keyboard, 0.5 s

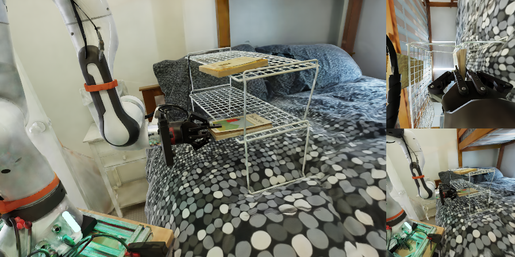R 39 307 614, 100 3 2, -3 100 -1, 19. Camera 475, -6 43 90, 99 13 0

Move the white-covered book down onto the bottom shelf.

> z29
